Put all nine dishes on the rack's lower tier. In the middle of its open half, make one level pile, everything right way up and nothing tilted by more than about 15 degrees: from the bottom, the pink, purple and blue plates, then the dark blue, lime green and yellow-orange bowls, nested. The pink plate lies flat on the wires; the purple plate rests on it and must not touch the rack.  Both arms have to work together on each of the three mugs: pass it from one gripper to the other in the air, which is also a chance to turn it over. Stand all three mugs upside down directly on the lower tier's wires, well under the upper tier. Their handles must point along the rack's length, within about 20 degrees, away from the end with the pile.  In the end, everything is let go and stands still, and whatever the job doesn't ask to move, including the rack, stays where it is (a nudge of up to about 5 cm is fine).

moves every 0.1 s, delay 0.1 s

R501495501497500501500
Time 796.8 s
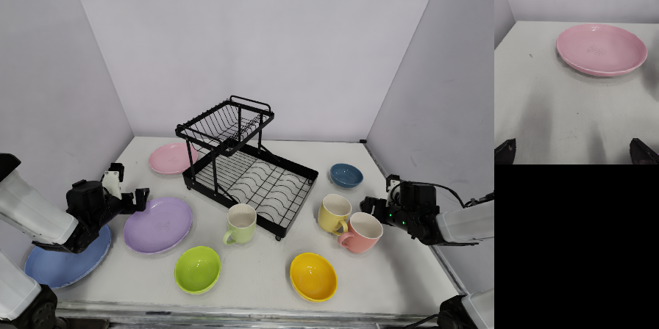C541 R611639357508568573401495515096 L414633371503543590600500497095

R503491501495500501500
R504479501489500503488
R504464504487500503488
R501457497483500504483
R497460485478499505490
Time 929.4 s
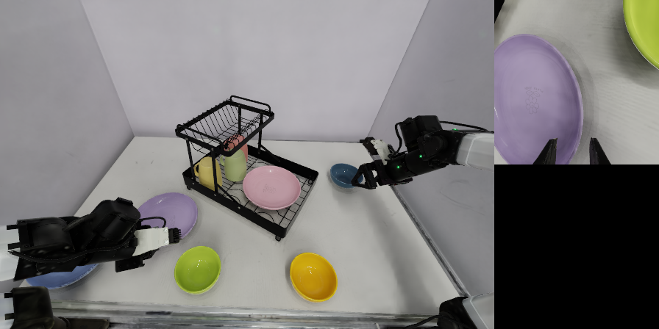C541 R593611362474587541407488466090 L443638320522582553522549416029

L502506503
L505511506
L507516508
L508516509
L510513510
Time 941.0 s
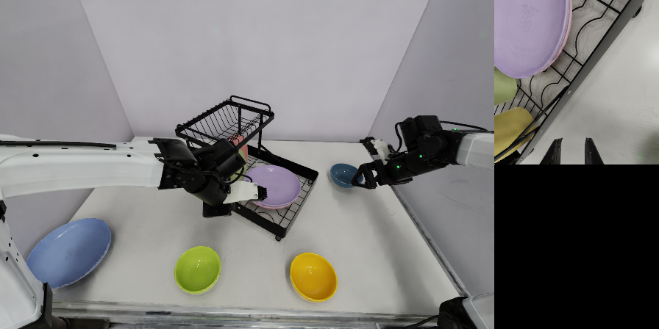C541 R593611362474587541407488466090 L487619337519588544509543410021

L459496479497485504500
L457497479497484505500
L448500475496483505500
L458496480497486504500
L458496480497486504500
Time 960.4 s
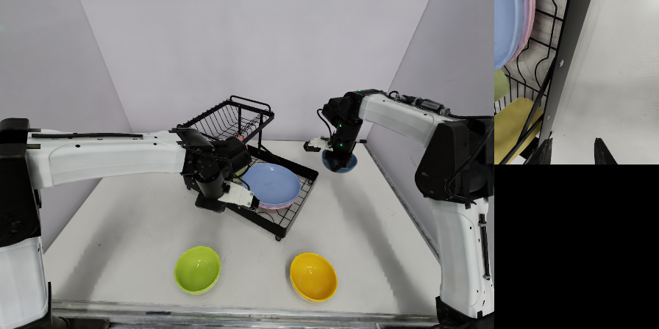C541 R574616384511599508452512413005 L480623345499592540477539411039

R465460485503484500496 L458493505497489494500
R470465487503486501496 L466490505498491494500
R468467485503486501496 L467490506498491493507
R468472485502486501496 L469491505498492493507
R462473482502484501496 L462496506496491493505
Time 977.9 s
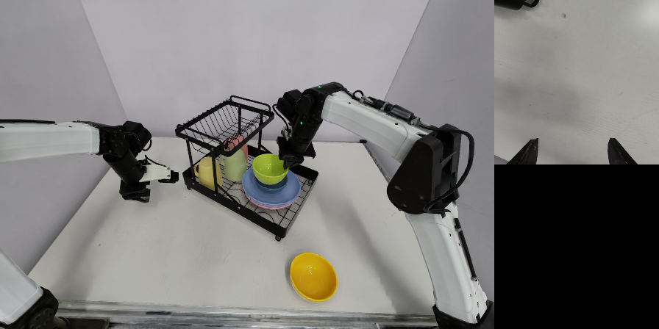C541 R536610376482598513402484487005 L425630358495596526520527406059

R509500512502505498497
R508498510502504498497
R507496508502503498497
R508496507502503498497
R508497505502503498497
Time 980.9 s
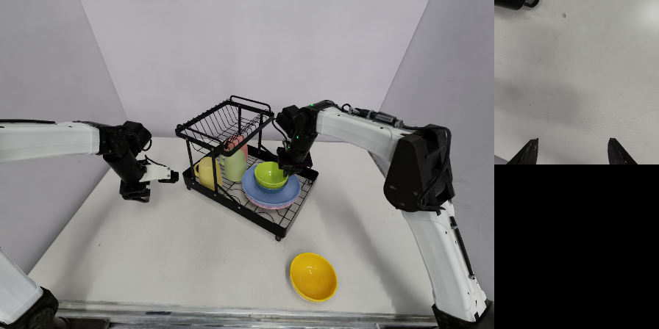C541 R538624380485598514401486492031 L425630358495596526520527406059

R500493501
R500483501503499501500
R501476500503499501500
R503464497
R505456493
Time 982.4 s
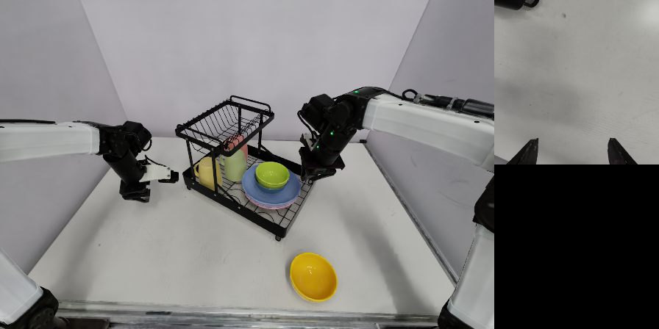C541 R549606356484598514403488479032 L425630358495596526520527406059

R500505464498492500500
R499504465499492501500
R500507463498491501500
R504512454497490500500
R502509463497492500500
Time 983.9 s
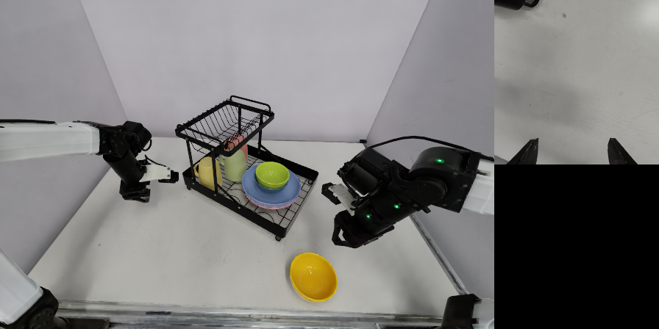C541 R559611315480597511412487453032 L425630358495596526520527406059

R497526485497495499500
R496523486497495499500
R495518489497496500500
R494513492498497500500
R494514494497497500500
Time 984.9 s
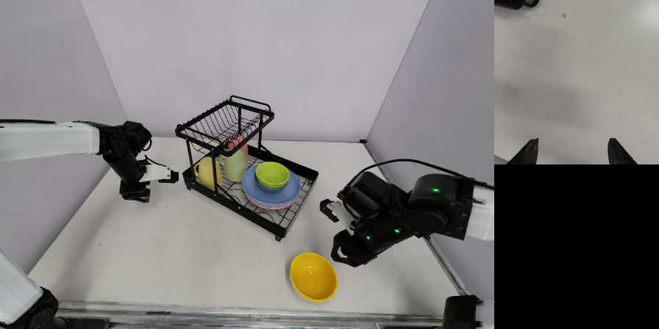C541 R558620312478597511415487450032 L425630358495596526520527406059

R496511495496498498500
R497511494496498498500
R497511494495498498500
R498511493495498497500
R498509494496499498500
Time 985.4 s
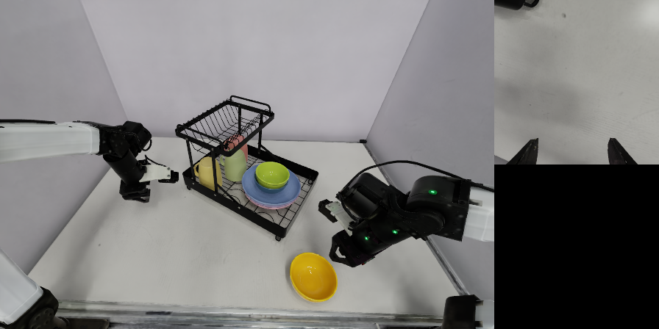C541 R558622312479597510415487449032 L425630358495596526520527406059

R499505495497499499500
R500501498
R500500499
hold
hold
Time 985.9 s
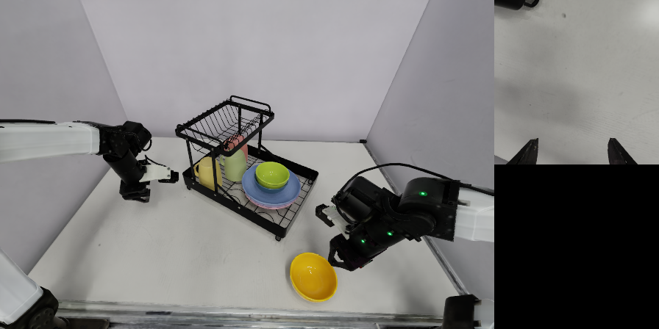C541 R557623310479598507416486448032 L425630358495596526520527406059

hold
R499508502
R497516503
R495526504
R493531506
R492526508
R491520509503500503500
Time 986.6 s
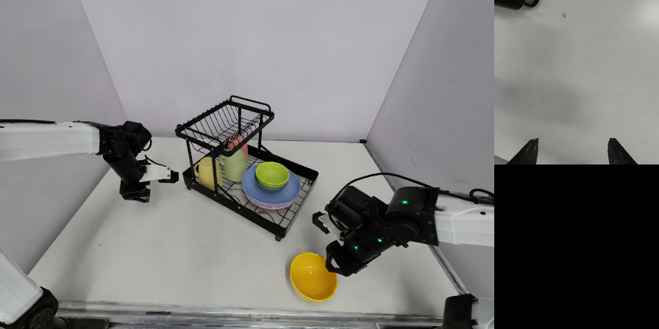C541 R557632310482598505415487449032 L425630358495596526520527406059

R492509509503500503500
R493503507503500503500
R496500506502501502500
R497499504
R499500503
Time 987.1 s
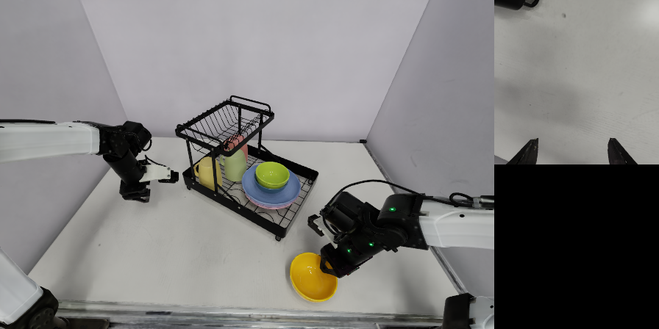C541 R556635312480598506415486448032 L425630358495596526520527406059

R499500502
R500500502501500500488
R500500501501500500488
R501500501501500500472
R501500501500500500480
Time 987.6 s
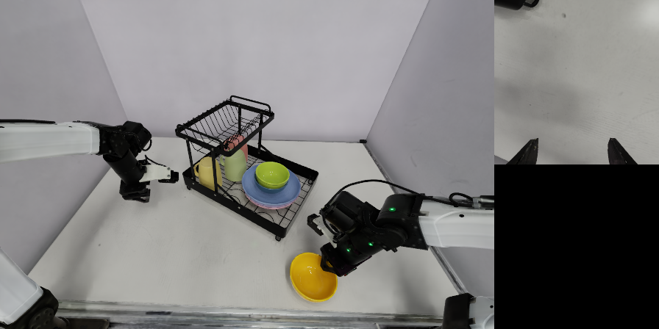C541 R555635312479598507416486448011 L425630358495596526520527406059

R501500500500500500490
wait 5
R501495500
R501489500
R500475502500502500497
R499460504
R494442519500508502497
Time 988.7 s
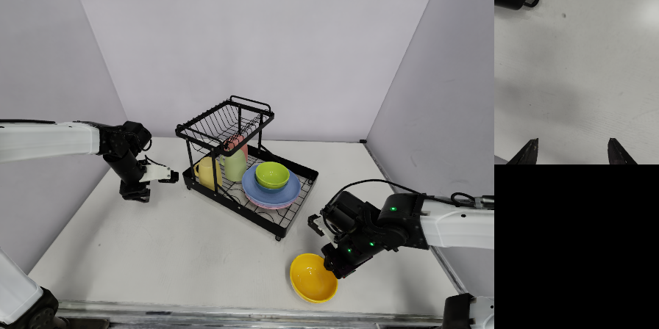C541 R555632312480598506416486448005 L425630358495596526520527406059

R492432531500512503497
R493434541498516503497
R494442543496517501497
R495459539494516499497
R495469535494514499497
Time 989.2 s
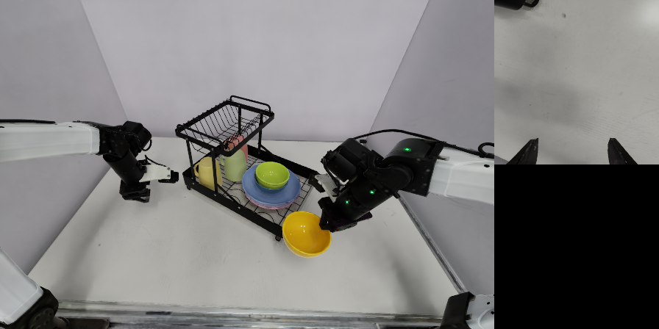C541 R550609329477596513409483463005 L425630358495596526520527406059

R494475533495513500497
R497482522496509500497
R495483525497509501497
R494484529498510500497
R490482539498512501497
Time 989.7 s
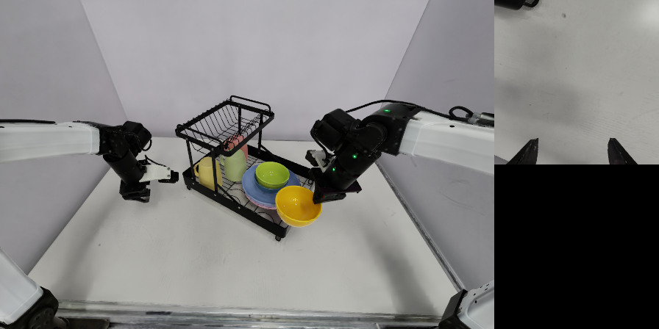C541 R548603340480597512405483474005 L425630358495596526520527406059

R492485532499510501497
R494489531499510500497
R495491531499511500497
R492489541500513500497
R495492533500511500497
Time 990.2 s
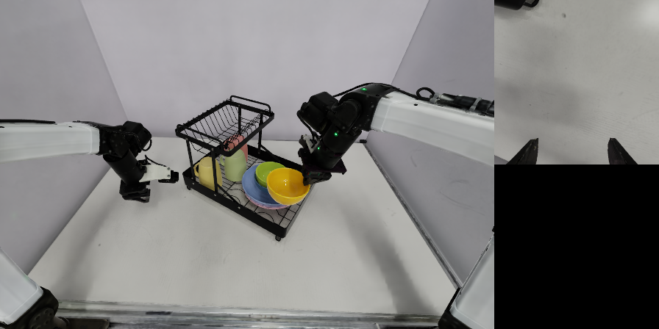C541 R543600354479597513403481485005 L425630358495596526520527406059

R498496533500512499497
R499499532500512498497
R496498537501512498497
R499499530501510498497
R502502523500510497497
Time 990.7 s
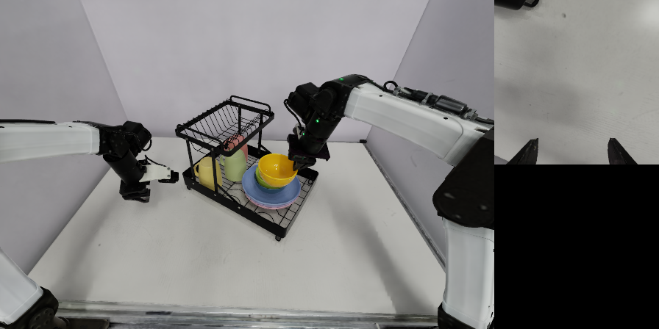C541 R539602367481597516402482496005 L425630358495596526520527406059

R504501518500509497497
R502499519501509498497
R502501518501509498497
R504501515501508498497
R504499512501507498497
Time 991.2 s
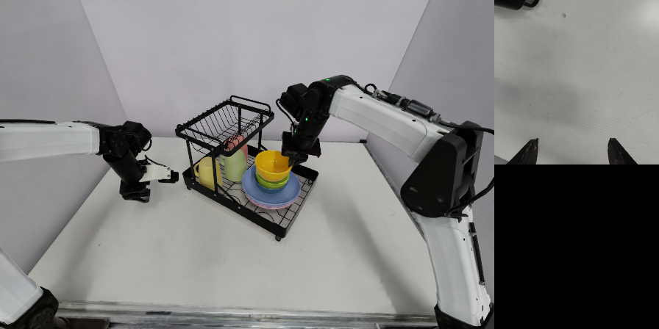C541 R538605372485597516401484504005 L425630358495596526520527406059

R504498511501506498497
R504497511501506498497
R504499511501506498497
R505501510501506498497
R506500507501505498497
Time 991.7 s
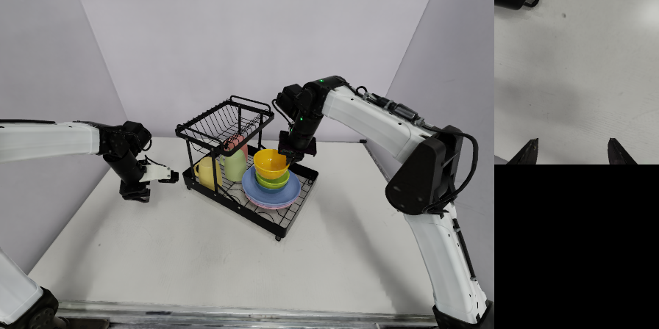C541 R537607375486598517401485508005 L425630358495596526520527406059

R506497506501505499497
R506494505502504499497
R505493505502503499497
R505494504502503499497
R505494504502503499497
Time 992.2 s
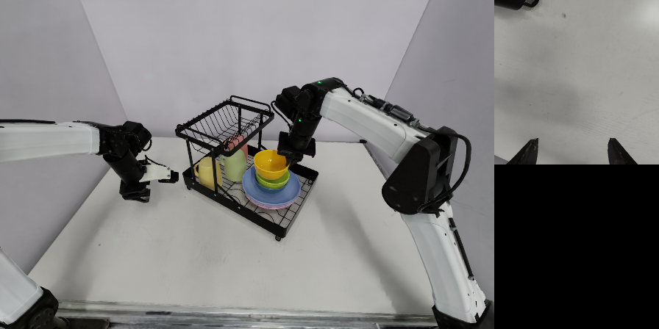C541 R537607376487598517402485510005 L425630358495596526520527406059

R505495504
R504496503
R502498502
hold
R499502499
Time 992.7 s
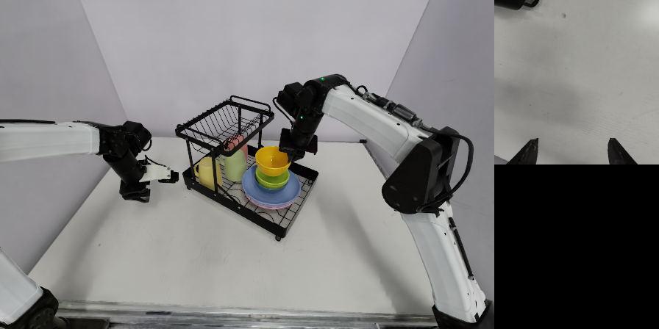C541 R538605377488597519402486512005 L425630358495596526520527406059

R499502499
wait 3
R499506500
R500512500
R500521501499499500497
R499523502
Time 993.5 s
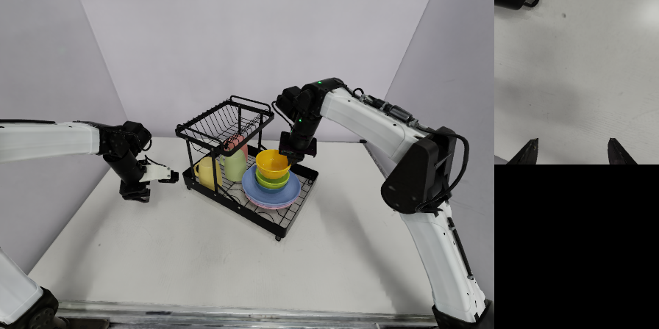C541 R539611376491599515401489513005 L425630358495596526520527406059

R497513506503499503497
R497509506504499504497
R497502506505499504497
R497503505504499503497
R497503505503499503497
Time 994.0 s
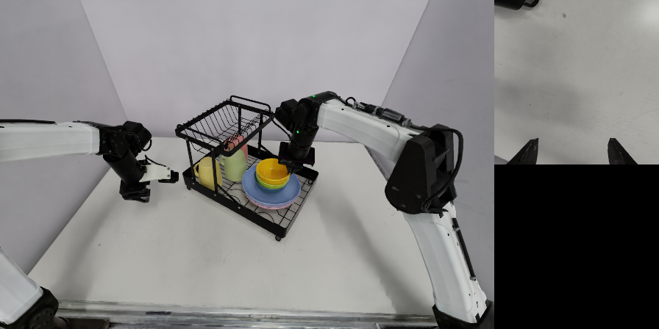C541 R539616376491598515401489513005 L425630358495596526520527406059

R497503504503499502497
R498501502
hold
R499500500501499501529
R499500500501499501529
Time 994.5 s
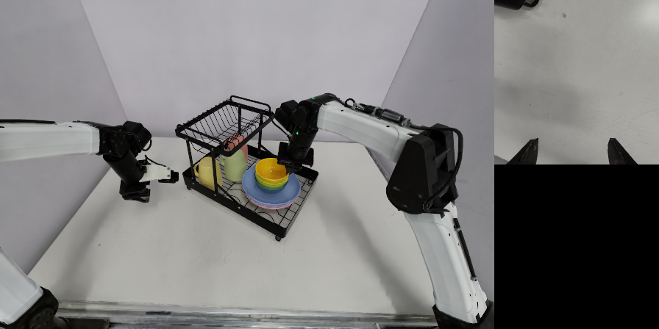C541 R539617377490598517402487513008 L425630358495596526520527406059

R499500500501499501524
R499497500
R500489499
R500481497
R502469494
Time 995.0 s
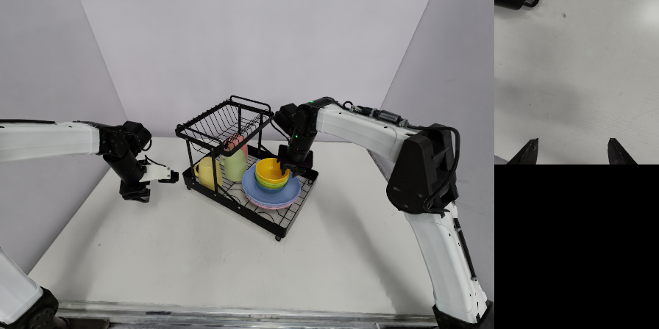C541 R539619377490598516402487513032 L425630358495596526520527406059

R503458491
R514455484500502501507
R525458476498505501507
R531467471496506500505
R539479469494508499507
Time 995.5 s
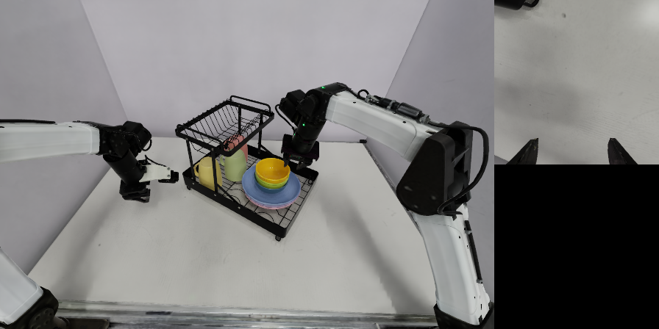C541 R543606374488597520402485514039 L425630358495596526520527406059

R541492470493509499507
R543501467492510498505
R530501476493508499500
R528499479496507500507
R528499480496507501507
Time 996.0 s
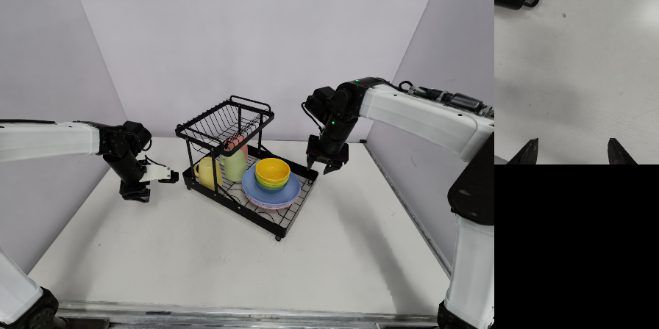C541 R557603365492598516403488523048 L425630358495596526520527406059

R537504473494508500505
R528500481496507501500
R527500482497507501506
R527503480497507501506
R532507476495508500500
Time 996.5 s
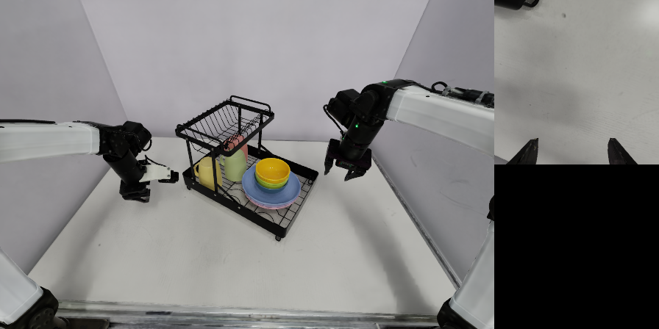C541 R569603356494599512405491531058 L425630358495596526520527406059

R527504481496507500500
R523502485498506501500
R518503486497504501500
R517506485496504500500
R516504488497503500500
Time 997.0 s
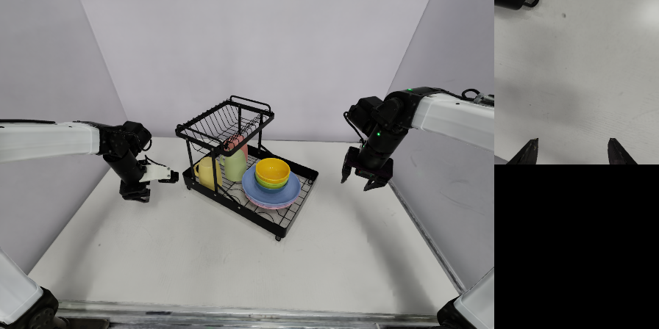C541 R580604350496599511409492540058 L425630358495596526520527406059

R512504489497502500500
R510504490497501500500
R507503493
R506503494
R506503494497501501500
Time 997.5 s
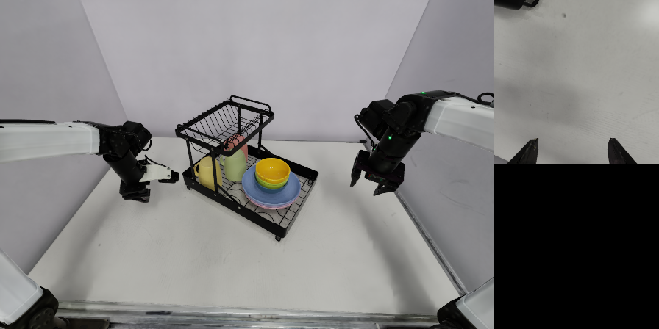C541 R583605347497599510410493542058 L425630358495596526520527406059

R507503493
R508503492497501501500
R505503493
R502503495
R499503496
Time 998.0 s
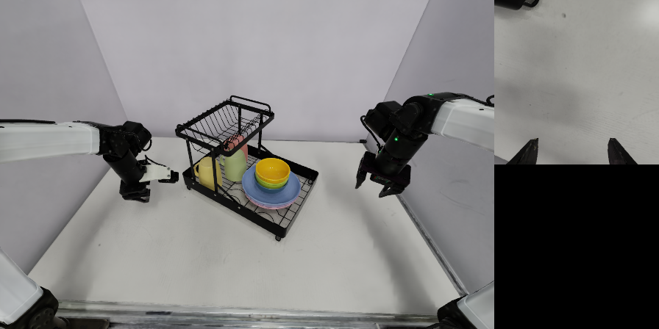C541 R586605346497599510410493544058 L425630358495596526520527406059

R499504496
R499503497
R499503497
R499502497
R500502497
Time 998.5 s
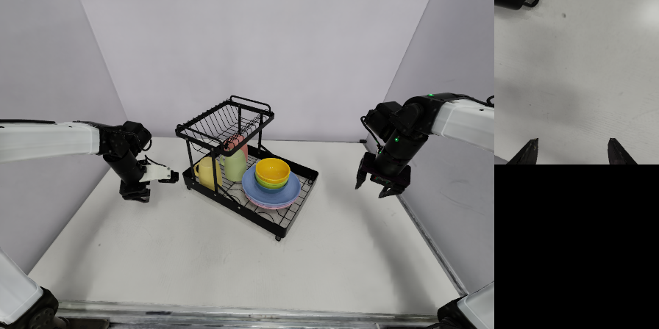C541 R586605345496599510410492543058 L425630358495596526520527406059

R500502498
R501502498
R501502498
R501502498
R500502498
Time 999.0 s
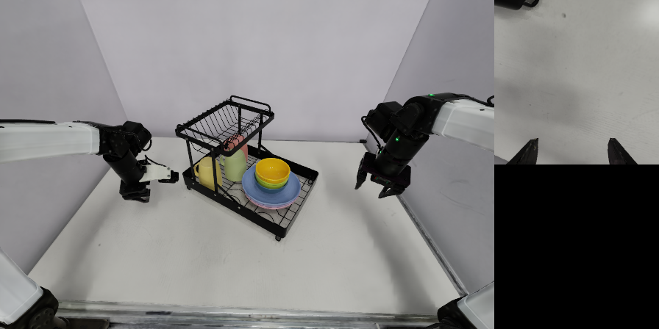C541 R586605345495599509410492543058 L425630358495596526520527406059

hold
hold
hold
hold
hold
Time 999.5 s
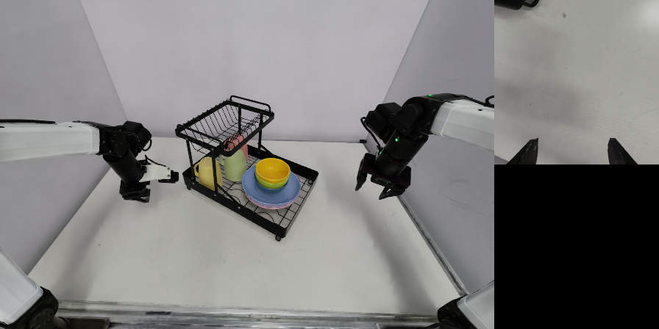C541 R586606345496600508410493543058 L425630358495596526520527406059

hold
hold
hold
hold
hold
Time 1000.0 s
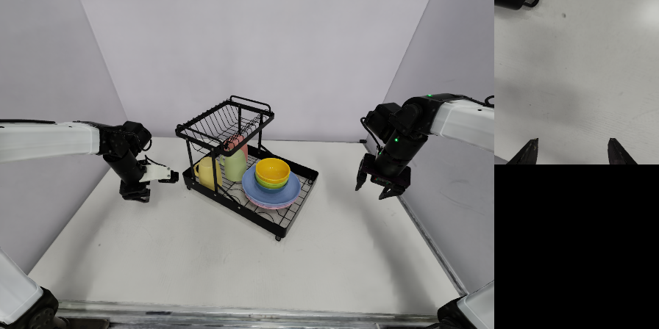C541 R586606345496600508410493543058 L425630358495596526520527406059

hold
hold
hold
hold
hold
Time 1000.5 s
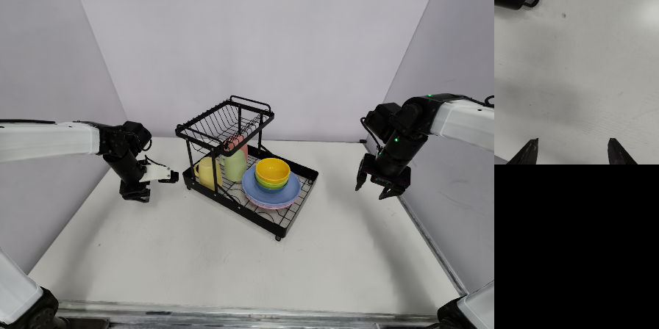C541 R586606345496600508410493543058 L425630358495596526520527406059

hold
hold
hold
hold
hold
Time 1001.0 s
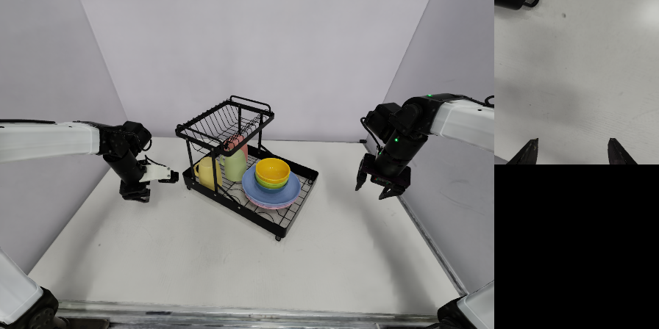C541 R586606345496600508410493543058 L425630358495596526520527406059

done
